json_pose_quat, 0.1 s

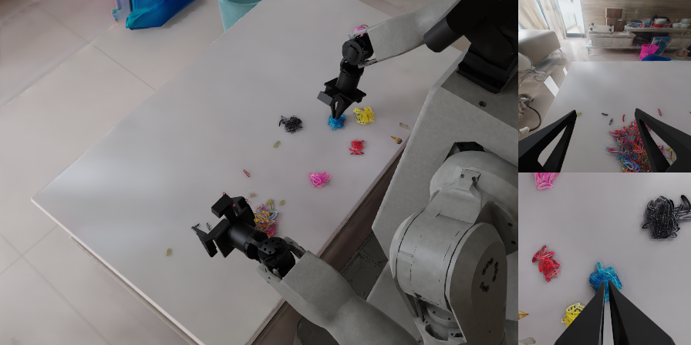R 446 -277 27, -6 35 -93, 99 -6 -9, 6. L 446 237 158, 93 -2 -36, -2 -100 2, 89. Camera 21 564 1209, 34 -40 -85, -76 -65 0
{"right": {"position": [0.446, -0.277, 0.027], "rotation": [0.153, -0.720, -0.669, -0.097], "gripper": 0.006}, "left": {"position": [0.446, 0.237, 0.158], "rotation": [0.013, 0.824, -0.002, 0.567], "gripper": 0.089}}

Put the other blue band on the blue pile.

{"right": {"position": [0.446, -0.277, 0.026], "rotation": [0.154, -0.716, -0.673, -0.101], "gripper": 0.005}, "left": {"position": [0.447, 0.235, 0.159]}}
